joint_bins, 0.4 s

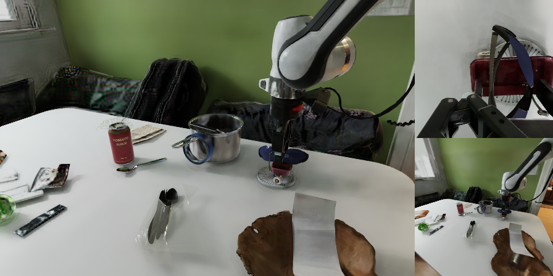R joints -5 36 5 -107 -1 144 -25, 637 -5 65, 0 0 -100, -42 91 0, 67. Camera 241 565 431, 71 -56 -42, -63 -77 -3

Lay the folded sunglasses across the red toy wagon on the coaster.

127 121 129 126 128 123 128 193
